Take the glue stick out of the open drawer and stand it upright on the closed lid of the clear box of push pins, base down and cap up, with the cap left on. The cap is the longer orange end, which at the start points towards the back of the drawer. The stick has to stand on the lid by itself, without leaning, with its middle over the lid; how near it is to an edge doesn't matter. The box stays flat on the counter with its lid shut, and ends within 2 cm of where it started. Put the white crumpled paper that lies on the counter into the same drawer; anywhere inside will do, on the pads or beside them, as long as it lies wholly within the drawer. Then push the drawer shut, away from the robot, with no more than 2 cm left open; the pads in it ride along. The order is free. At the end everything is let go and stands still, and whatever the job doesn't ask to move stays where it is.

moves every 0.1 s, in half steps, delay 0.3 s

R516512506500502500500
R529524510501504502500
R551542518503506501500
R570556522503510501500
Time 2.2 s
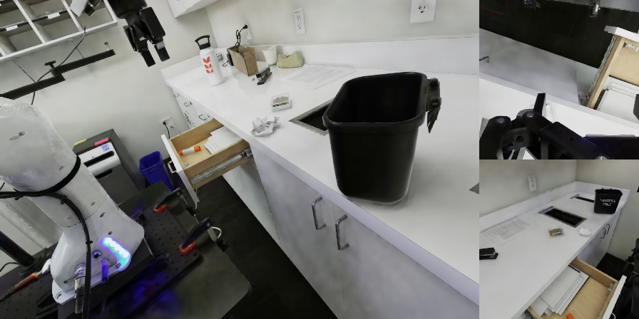C531 R443518402505600495432507573088e356448319

R572556521503510501500
R577558521501512502500
R580558523501512502500
R580556523501512502500
R586554525501512502500
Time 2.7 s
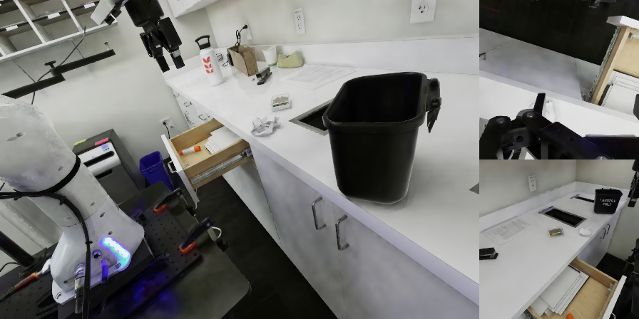C531 R451525405504600496434505575088e362444325

R589554528503512501500
R589552528502512499500
R589554528500514500500
R591554527500514500500
R589554528500512500500
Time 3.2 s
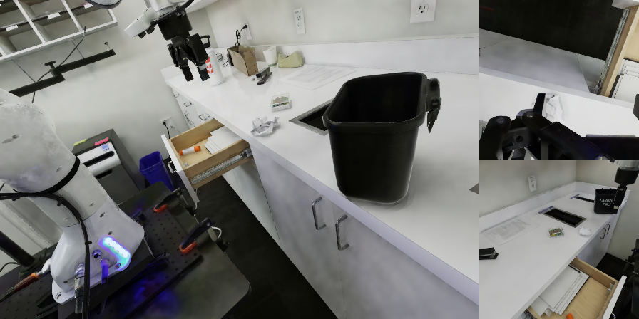C531 R462537409502600498438503579088e373439334

R591554527500512500500
R588552526500512500500
R583546524500512500500
R572538521500510500500
R561530517500508500500
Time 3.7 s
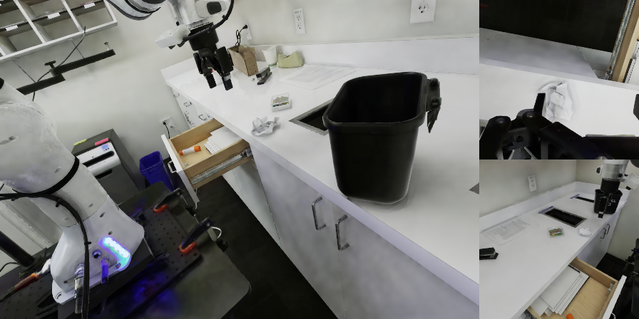C531 R475547414500600499443501582088e387437344

R553522514499508498500
R546516513501508497500
R541512511501506497500
R537510509501506497500
R535508508501506497500
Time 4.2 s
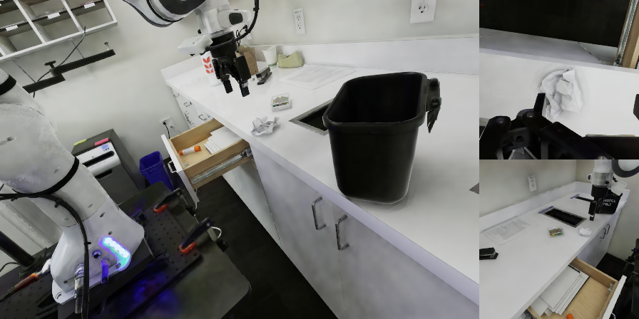C531 R484555417498600499447500585088e398438351

R534508506501506497500
R534508506501506497500
R529506506
R524502504
R521498503
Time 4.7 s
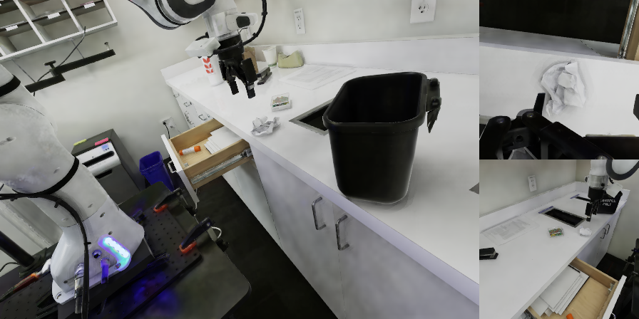C531 R487557418498600500448499585088e402439354

R519496502
R518496500
R516496501
R513496500
R511498499
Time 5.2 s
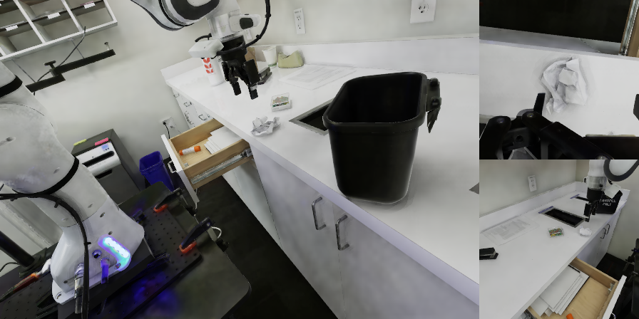C531 R489558419498600500449499586088e404439355

R506500499
hold
hold
hold
hold
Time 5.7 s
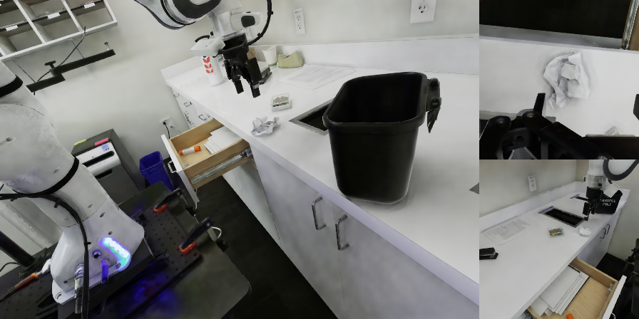C531 R491558419499600501450499587088e404439355

hold
R504516500500494500500
R513532498500490500500
R522558496500482500500
R530580494500474500500
R525572492499476503500
R522578494499478503500
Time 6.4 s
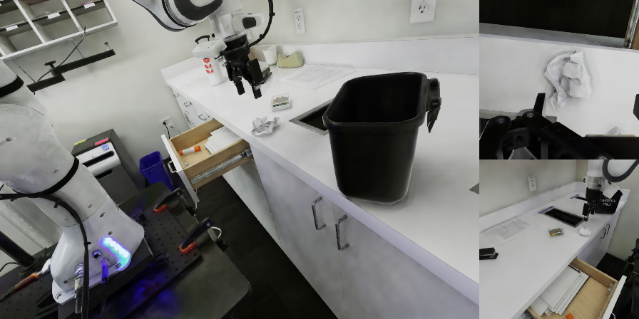C531 R492559419500600500449500586088e405440355

R521572497501482502500
R515554499500486500500
R511552499500490500500
R508546498500492500500
R506542499501492502500
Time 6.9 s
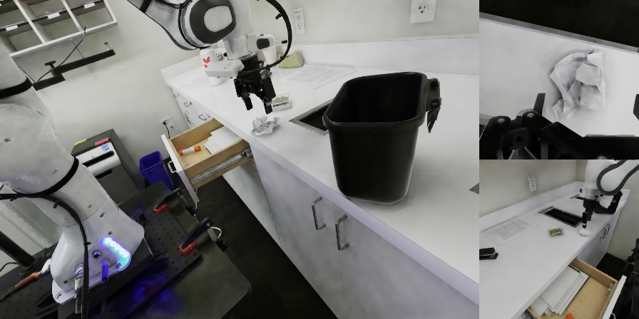C531 R496574418500600500440500580088e414443361

R504538498501494502500
R504526498501494502500
R504520498
R504516498
R504518498
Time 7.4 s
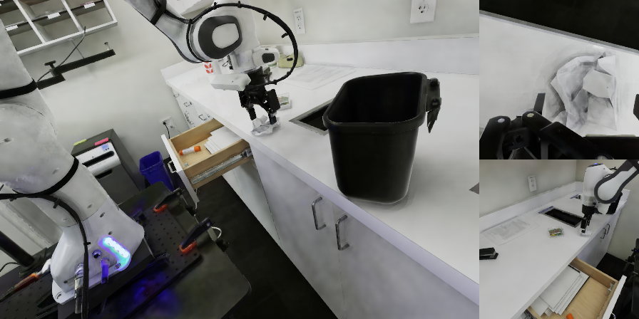C531 R496582418499600499438500579088e419446364

R504520498
R504520498
R504520498
R503514496
R503508496
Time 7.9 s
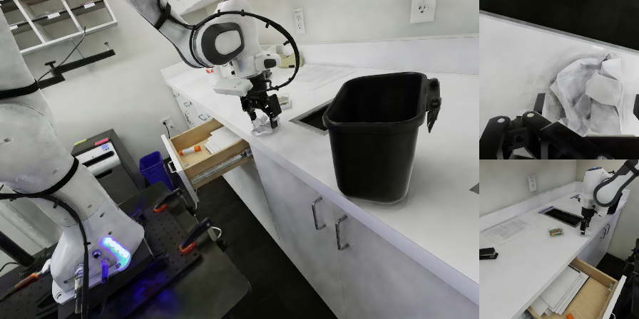C531 R497586418499600499438500579088e421447365

R503502496
hold
hold
hold
hold
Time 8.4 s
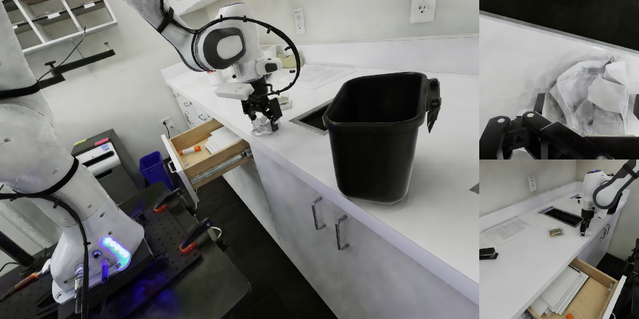C531 R497588418499600499438500578088e422448366

hold
hold
hold
hold
hold
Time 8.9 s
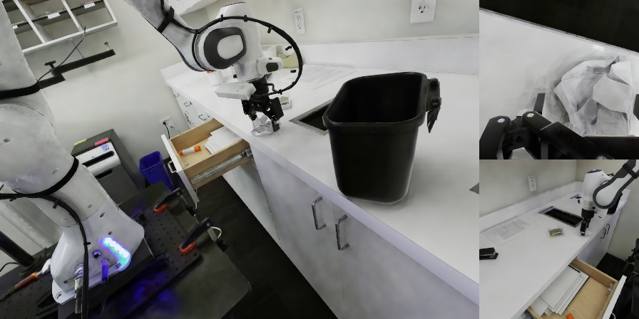C531 R497588418499600499436500577088e423448366

hold
R497500504502500499460
R497500504502500499460
R496500502502500499460
R496500500500500500460
R496500500500500500460
R496500500500500500460
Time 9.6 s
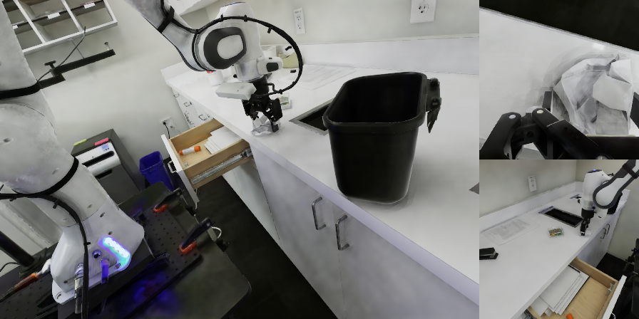C531 R498588418499600500436500577076e423448366

R496500500500500500460
R496500500
R496500500
R496500500
R496500500
R496476500
R496452500
R493410503
R487372504
R465358528499502503490
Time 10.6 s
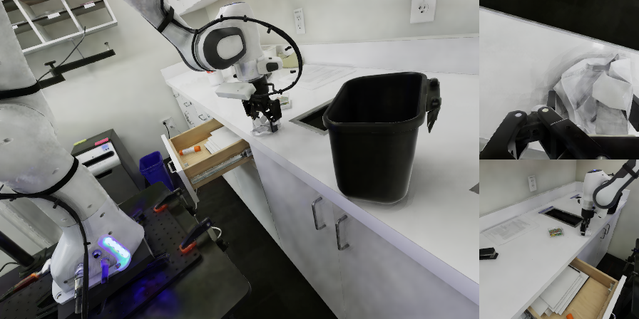C531 R498587418500600500436500577069e422447365

R446358553
R434398570496506502490
R428438577496508502490
R434472574495510503490
R455490550495508503490
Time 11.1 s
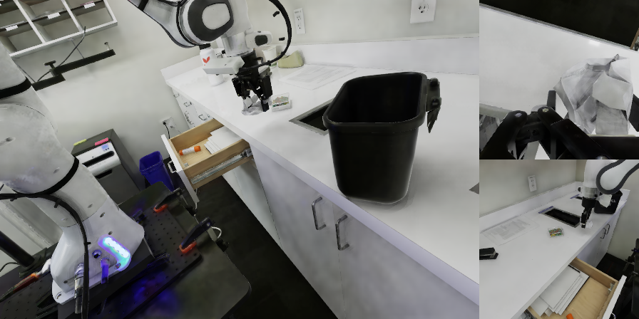C531 R495570422500600502436499577069e413443361

R458496547495510503490
R460498550495510503490
R452500561495510503490
R461502552495508503490
R457504554495508503490
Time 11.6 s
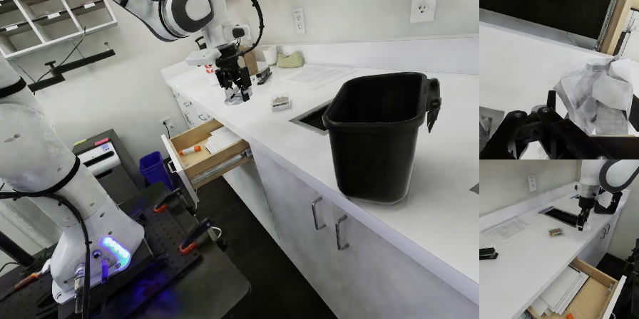C531 R481563436500600502437498578069e407441361

R455504555494508501490
R448504563494510501490
R461502552496508500490
R456504548496508500490
R452506543495508498490
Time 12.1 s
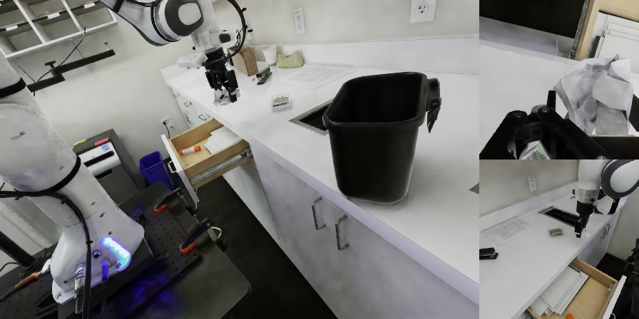C531 R470564446499600502439498580069e405441363

R439510545495510498490
R451508537495508498490
R446510526495508498490
R442512517496508497490
R429514514496510495490
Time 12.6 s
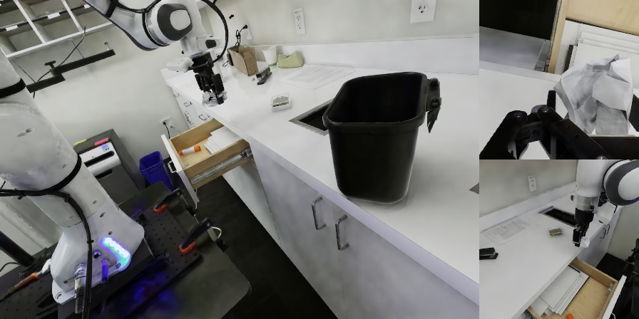C531 R458565455498600502442497581069e404441365

R443510512497508495490
R438510505497508495490
R436508496499508494490
R427510491499510494490
R442504490499508494490
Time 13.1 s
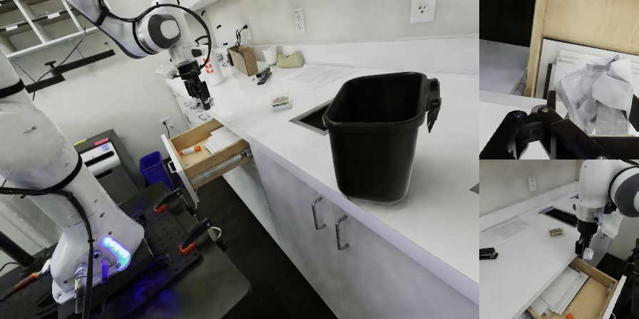C531 R444569459497600500444498583069e401441366

R442514490499508494490
R442524490500508496490
R436536491500508496490
R450528493500508496490
R458542496500506496490
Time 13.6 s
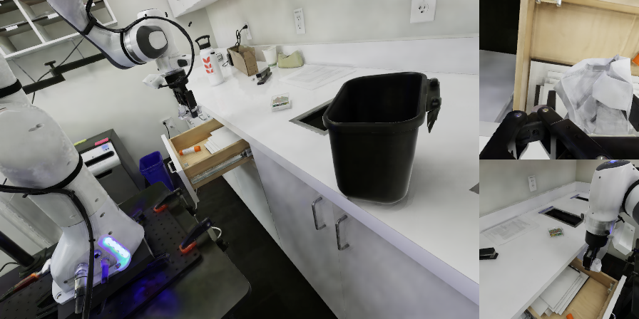C531 R431573458497600500446499584069e398441366

R469558500500506496490
R471576501500506496490
R480568505498504496490
R488576508
R497582512
